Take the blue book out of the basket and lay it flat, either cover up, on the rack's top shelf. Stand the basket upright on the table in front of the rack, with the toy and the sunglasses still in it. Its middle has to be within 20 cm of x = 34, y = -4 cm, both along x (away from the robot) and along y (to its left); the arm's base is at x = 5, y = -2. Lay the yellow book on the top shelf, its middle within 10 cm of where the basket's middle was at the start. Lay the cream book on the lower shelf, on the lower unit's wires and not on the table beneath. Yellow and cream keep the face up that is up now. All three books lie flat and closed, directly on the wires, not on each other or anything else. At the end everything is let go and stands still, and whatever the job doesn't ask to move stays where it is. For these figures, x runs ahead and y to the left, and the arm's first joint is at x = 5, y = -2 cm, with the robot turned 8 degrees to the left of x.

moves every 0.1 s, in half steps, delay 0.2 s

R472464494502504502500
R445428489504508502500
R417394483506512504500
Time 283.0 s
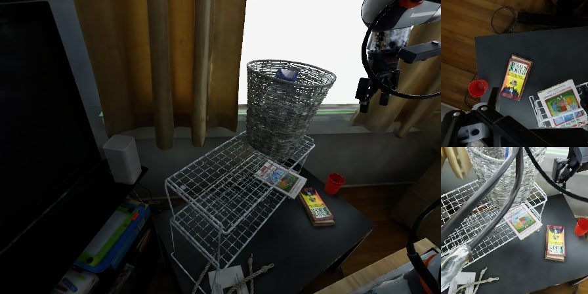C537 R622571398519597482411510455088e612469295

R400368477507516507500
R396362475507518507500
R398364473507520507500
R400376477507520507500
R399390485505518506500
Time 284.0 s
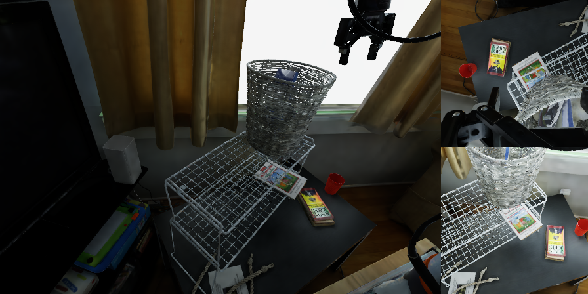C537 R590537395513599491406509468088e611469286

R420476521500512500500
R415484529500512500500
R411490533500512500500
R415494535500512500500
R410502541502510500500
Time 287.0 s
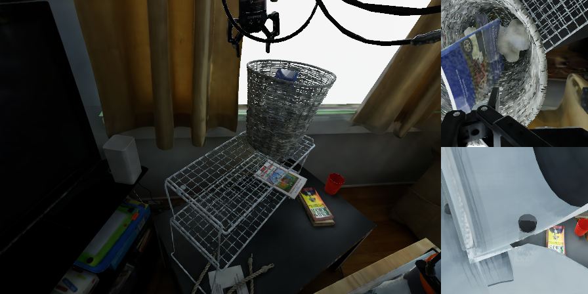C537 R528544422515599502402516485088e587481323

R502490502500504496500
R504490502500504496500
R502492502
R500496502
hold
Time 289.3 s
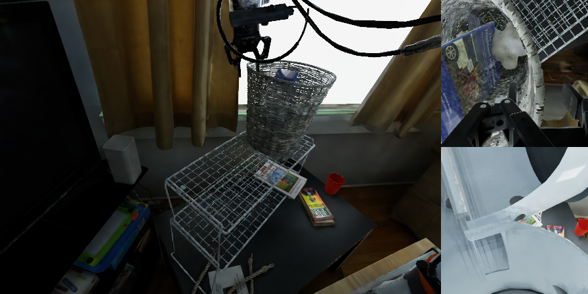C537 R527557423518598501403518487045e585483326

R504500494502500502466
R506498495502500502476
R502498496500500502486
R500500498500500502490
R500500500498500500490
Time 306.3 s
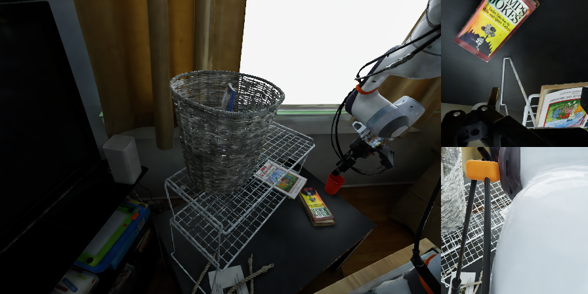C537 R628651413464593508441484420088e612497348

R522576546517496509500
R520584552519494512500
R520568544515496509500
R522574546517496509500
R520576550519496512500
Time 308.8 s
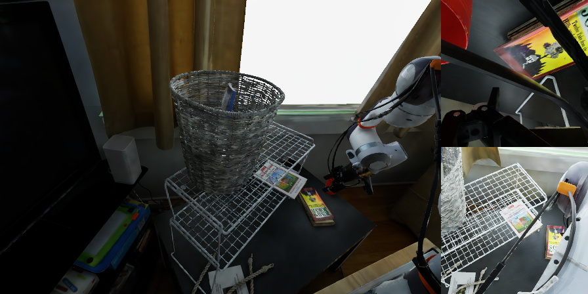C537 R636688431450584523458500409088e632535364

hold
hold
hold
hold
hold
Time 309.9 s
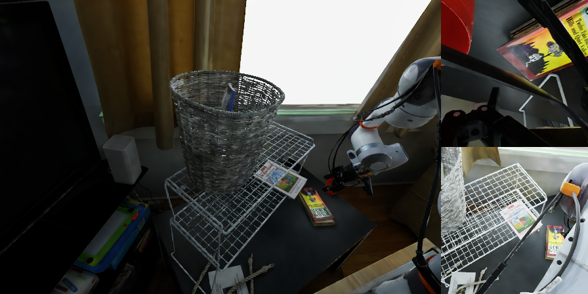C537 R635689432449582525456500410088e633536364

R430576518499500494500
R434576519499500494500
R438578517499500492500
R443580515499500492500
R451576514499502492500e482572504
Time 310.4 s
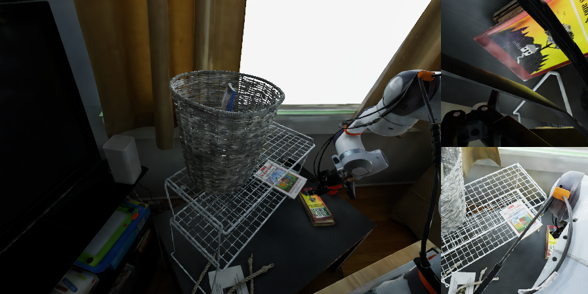C537 R620700434447581524457499410088e629546366

R463568515499502494500e486568501
R475560516499502494500
R485554517499502494500
R489552517499502494500
R502540502497502494500
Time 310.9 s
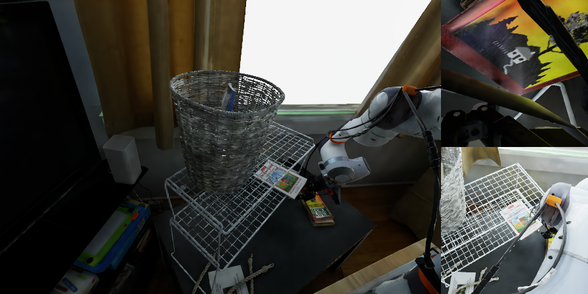C537 R611710435447581524457499410088e626556367

R515528485497500494500
R527516470497500494500
R535508461497500494500
R544504452497502492500
R547504440495504492500
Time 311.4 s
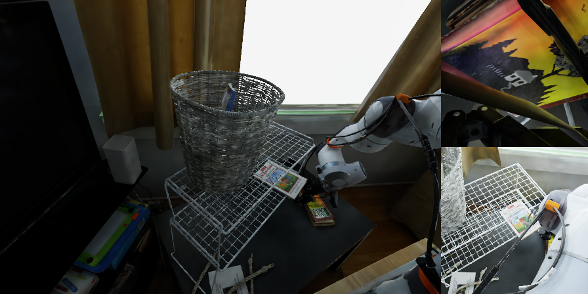C537 R611715435447581525457500410088e627561366

R550500430493510487500e541464493
R550494426491512487500e543458494
R553490422489514485500
R557490419487514483500
R557490417487516483500
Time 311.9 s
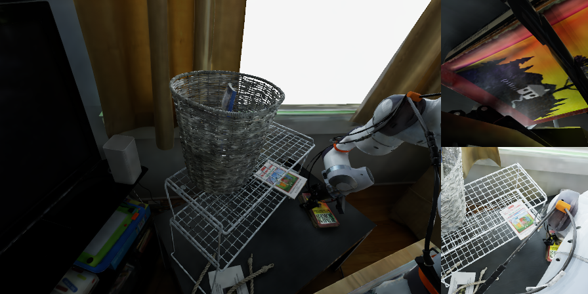C537 R619717427453584527451500413088e632560365

R555490416487514483500e537458491
R551490416486514481500
R551490416484514481500
R551490416482512480500
R549490418480512478500
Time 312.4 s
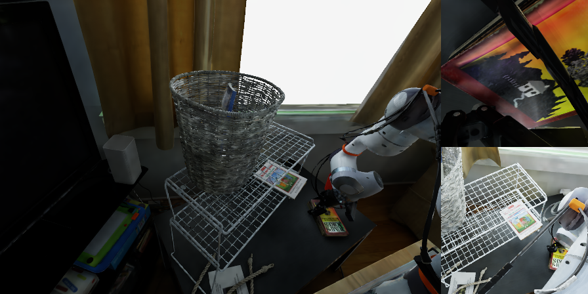C537 R627718419462588527443500418088e636556364

R549490420480510478500
R549490422478512476500e502474500
R549490424476512476500e496476502
R549490424476514476500
R546490426476514476500
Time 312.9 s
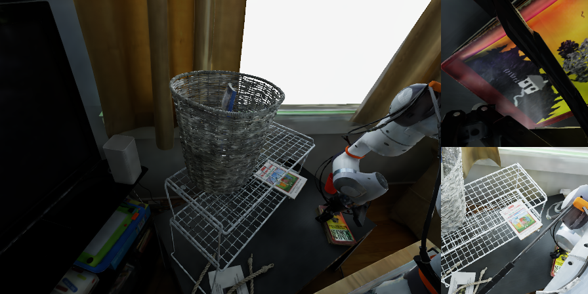C537 R635718409474594522437500422088e637554364

R548490426476514476500
R500500500500500500500
R500500500500500500500
R487500517
R493500511
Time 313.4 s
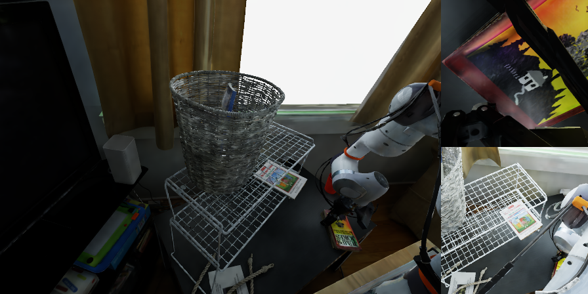C537 R639718404480596518433500426088e637553364

R497500508
hold
hold
hold
R502492500
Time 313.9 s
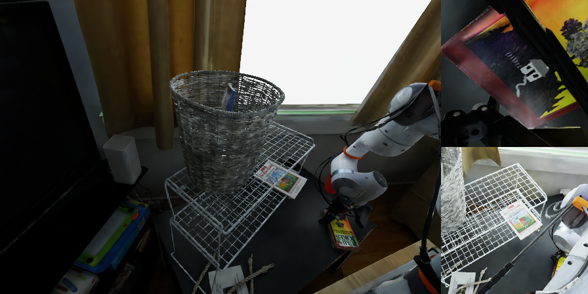C537 R638718406479596519433500425088e637554364

R502484500
R504484494498500498500
R509482489494502496500
R516482481493504493500
R520484476491508491500e500482500
R525484468489508489500e498480502
R525484464487510487500
R523484464487510489500
R523484464487510487500
R525484460485510487500
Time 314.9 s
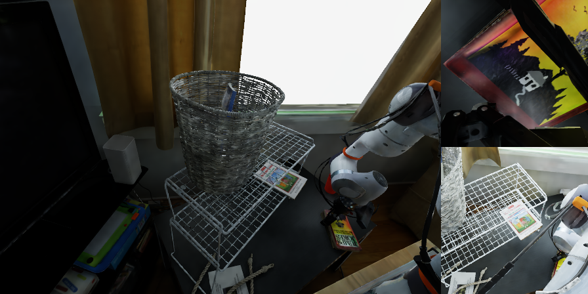C537 R640719404483597516430500428088e636554364

R526484456485508485500
R528484456483508485500
R528484454483508485500
R521476462485508485500e461472511
R515468469487506487500e459464511
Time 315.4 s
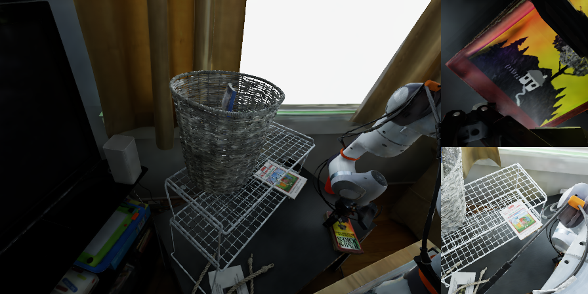C537 R643719401487598513427500431088e634553365

R510460475487504487500
R510454481489502489500
R514458479491496491500
R520462478493488493500
R528470474494484496500
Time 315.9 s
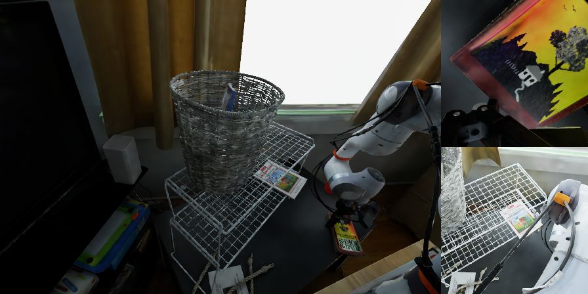C537 R644717398493599508427500432088e629551366

R535474471496482498500
R539476469496478498500
R539478469498476500500
R530444476496484502500
R519410484494494503500
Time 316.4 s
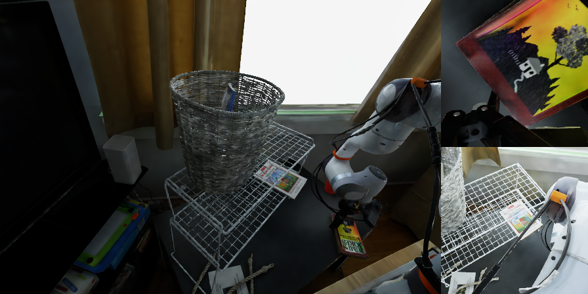C537 R648716396494600506434501425088e628548367

R519402488485506511500
R519402488479518516500
R521418484470526520500
R524434478466532521500
R526450474466536521500
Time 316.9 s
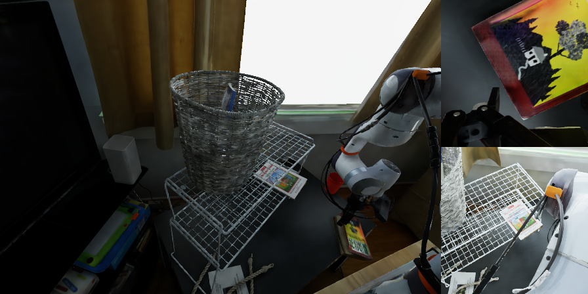C537 R653706396485599500434490426088e627541366

R530460474468538523500
R534468477472540524500
R536476479474542524500
R538484475476544524500
R541492471478544524500
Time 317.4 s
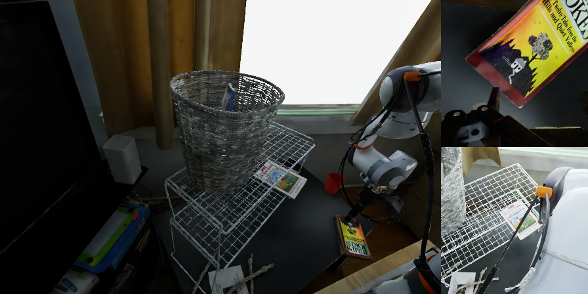C537 R656699392470594488425468442088e626538366

R541498467482544525500
R541500467482544527500
R541502465484546527500
R541504465486548525500
R530502478489536517500
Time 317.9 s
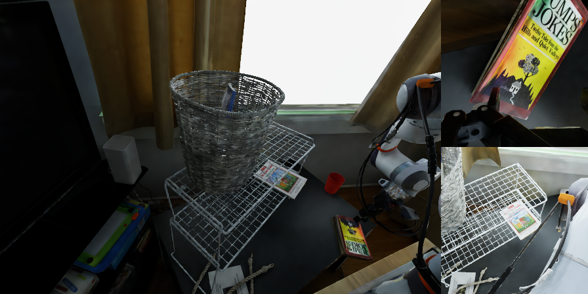C537 R662698386451586488420450467088e638541363

R526502482491534515500
R519502492491532515500
R517500493491532515500
R514500499493526511500e536514481
R514500499495524510500
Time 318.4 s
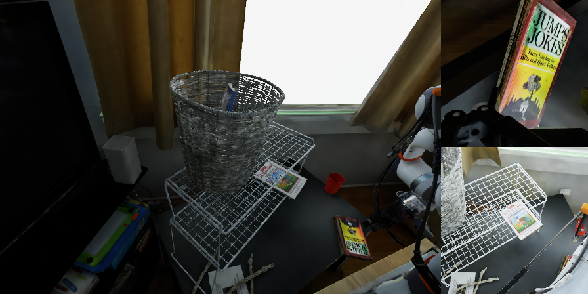C537 R668699379438578495423438487088e649545358

R512500501495524510500
R512498501495524512500
R512498499495524512500
R514498499495524512500
R512498501495522510500
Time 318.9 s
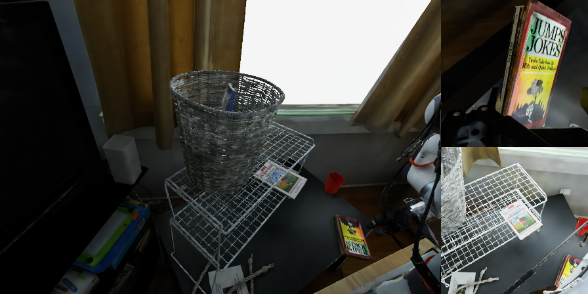C537 R670699376434575499425434495088e654548355

R509498507496518506500
R505498512496512504500
R501498514496510502500
R501496516496508502500
R501496514496508502500
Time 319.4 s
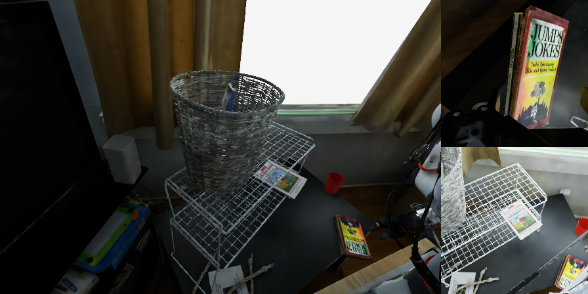C537 R671700374431572503428431501088e658549353

R501496510498506502500
R502498504
hold
hold
hold
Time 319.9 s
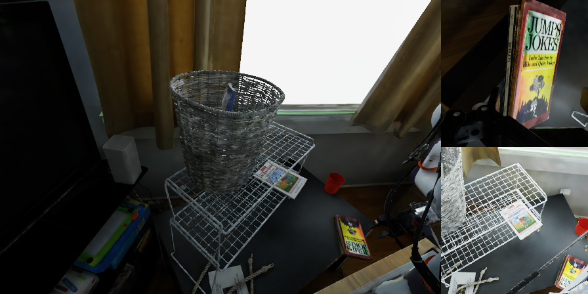C537 R671699376430572504428430504088e658549353

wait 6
R500500500e498500502
R498500502e498500502
Re498498502
Re498498502
hold
hold
hold
hold
R470504503499502486460
R441506509496504472460
R435506505497504470460
R416498497493502463460
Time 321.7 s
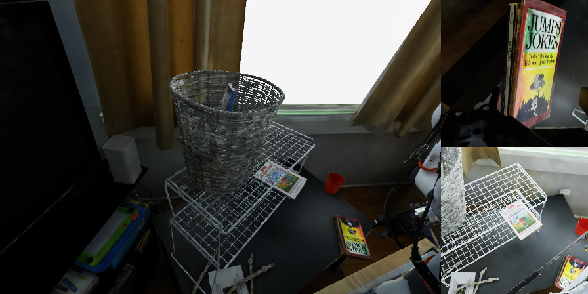C537 R670701378433574507427432506075e655548355

R408488492494502457460
R429482486495502463460
R424478478495504461460
R422480471494506457466
R440480471495506465476
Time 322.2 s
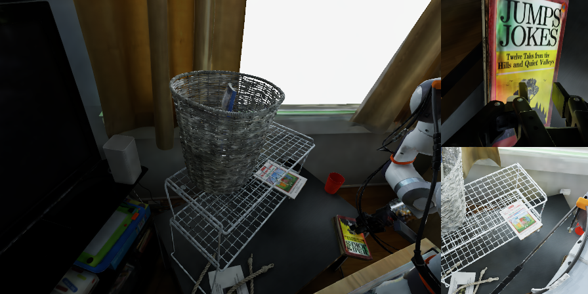C537 R655704381449586506415449512024e642541361

R431480464493504463486
R429482466491506459500
R446482469493504465500
R455490468492500471500
R470498471494498475500
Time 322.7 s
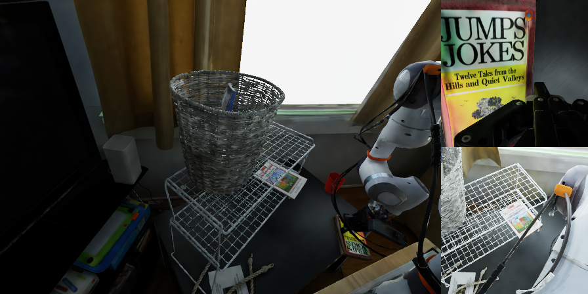C537 R642706380469595507407468521000e630537365

R492512475496498482500
R504524476497496486500
R522522478497494490500
R536518483497494490500
R545510488497494492500
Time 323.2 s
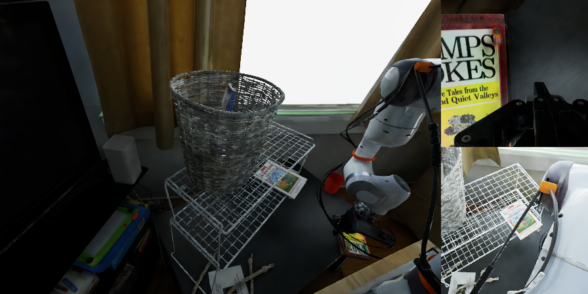C537 R636707378476597506406475523000e624537366

R553504490497494492500
R553500490497494492500
R551498490497496494500
R549498488496496496500
R547498488496496496500
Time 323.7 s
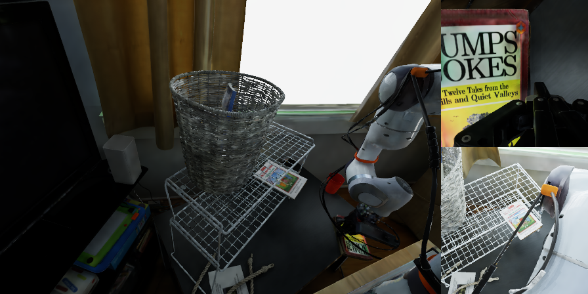C537 R642709378478597506405477522000e625540366

R547474492498492504500
R545450494499486514500
R563452495502484526500
R577454496503486534500
R587462491504490543500
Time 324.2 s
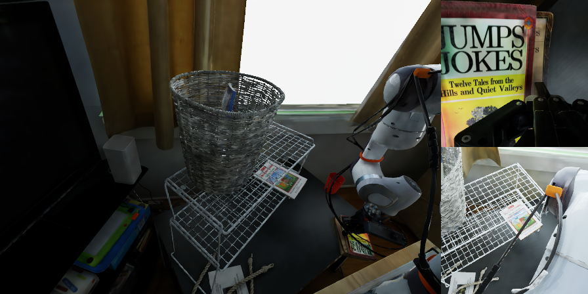C537 R649707379473596505405473516000e631539365

R591472490506494545500
R589478487504498543540
R580488485503500538540
R566498483501500532540
R549502486500498526540
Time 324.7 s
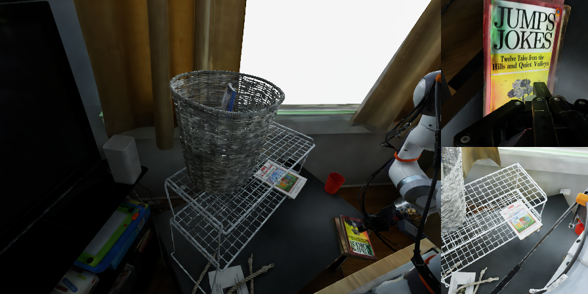C537 R664700379450586509415449511007e645539360

R537504487498498520540
R529504488497498516540
R525502490495498514540
R523500490495498512537
R523500488495498510528
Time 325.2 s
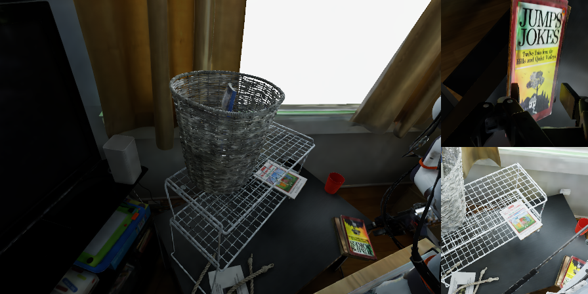C537 R673699378437577513424436511056e656545354

R523498486495498510518
R525498484495498510508
R521498486495498508500
R515500487496498506500
R509502489496498504500
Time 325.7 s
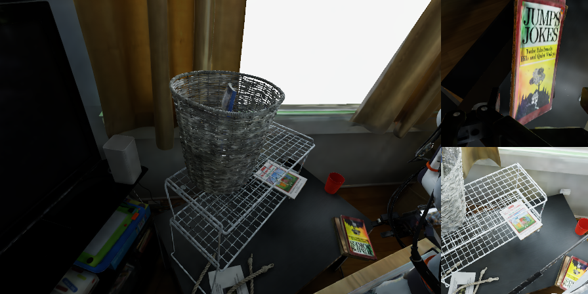C537 R676699378432572513428431511088e660549352

R505502488494498501500
R503502488494496501500
R503500488494496499500
R503500490
R502500494
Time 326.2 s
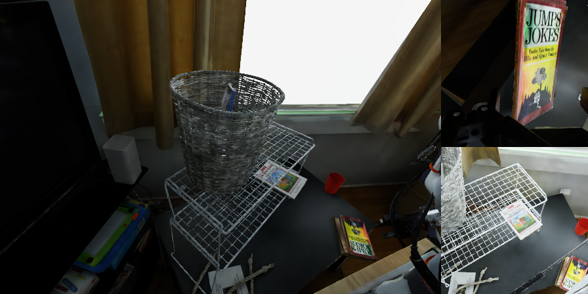C537 R677699377431572513429430511088e661550351

R502500496
hold
hold
hold
hold
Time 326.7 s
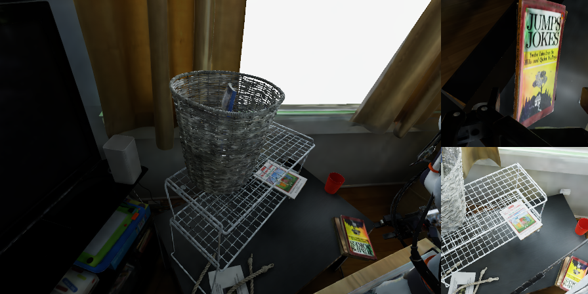C537 R677699376431572511429431512088e661551350

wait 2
R489520487503504514500
R476540474506508527500
R469556465507510535500
R467568465509510537500
R470560479508508529500
R474548498508504521500
R477532512507500515500
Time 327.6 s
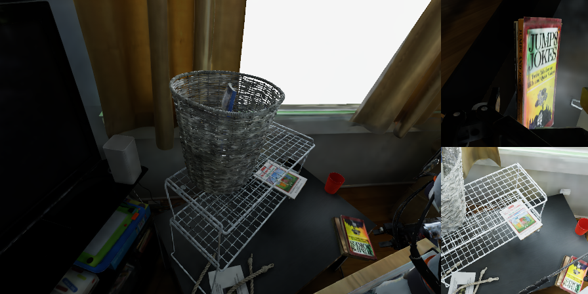C537 R673705370422561515441420514088e666560346

R476522522505498510500
R484512521503498506460
R491508517502500504460e507514487
R495502510502500504460e509508489
R497500510502502502463
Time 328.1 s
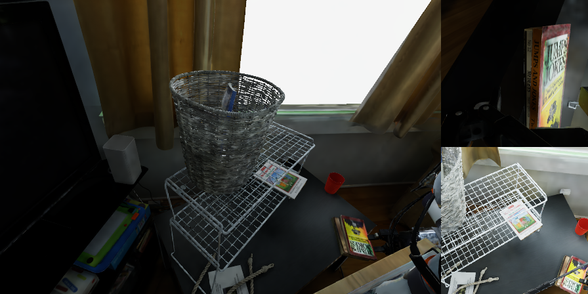C537 R669711370418554517447416512081e668570341

R499502508502502502473
R497502508502502500483
R498502506502502500494
R498502504
hold
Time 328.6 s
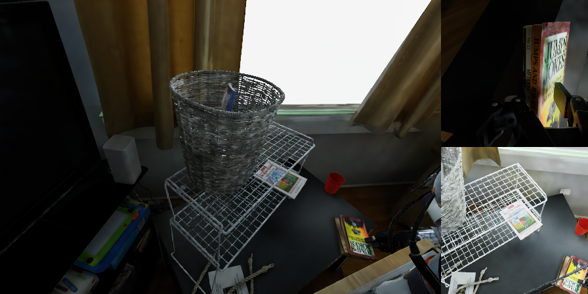C537 R669711371417553518448415512038e669570340

hold
hold
hold
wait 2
R498494500500498500462
R496486500500498500462
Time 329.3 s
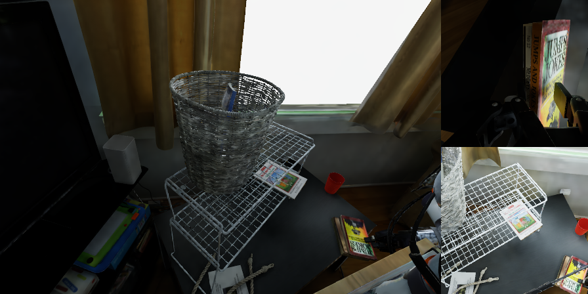C537 R669711371417553518448415512038e669570340

R496478500500500500464
R496470502500500500474
R494462501500500500474
R494456501500500500475
R490442505
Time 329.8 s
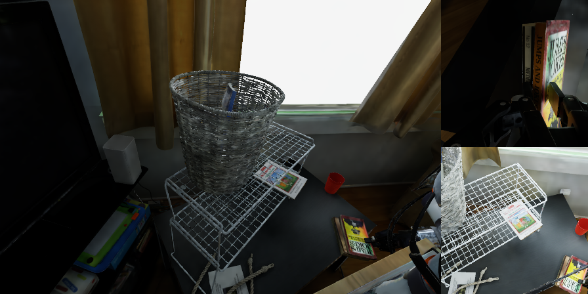C537 R669710371417553518448415512025e669569340

R485430511500498500477e500420518
R479414516500498500478e496402524
R472400524500498498479
R476418518498500498482
R481440506498500498484
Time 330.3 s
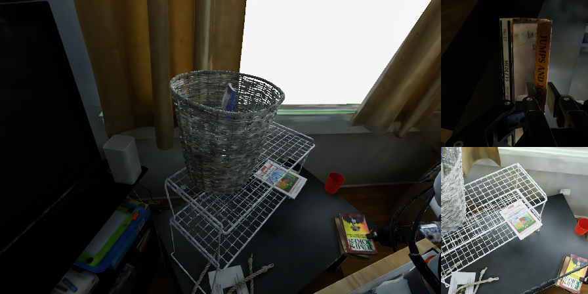C537 R668702373416552518449414511017e670563341

R482462496496500498485
R483474493498500500485
R483480491
R484480495
R488480497
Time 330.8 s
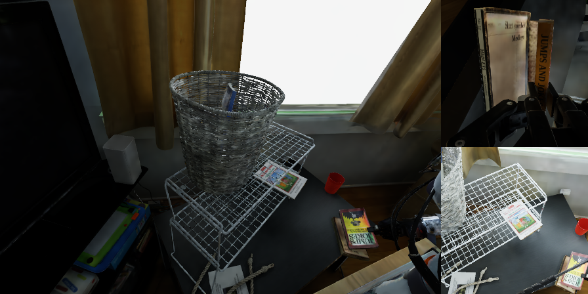C537 R667696375417553518448415511015e669555343

R494484499
R498490500
hold
hold
R502506496
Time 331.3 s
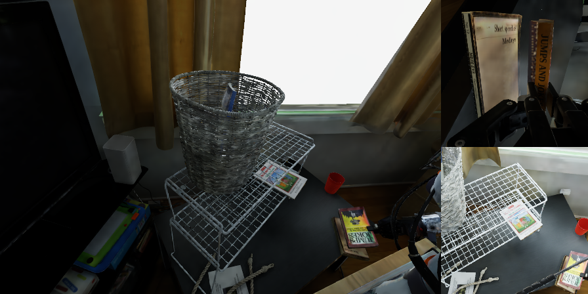C537 R665693375417553518449415512015e669551344

R502506498
R502506502
R502506504
R502506504
R502506504
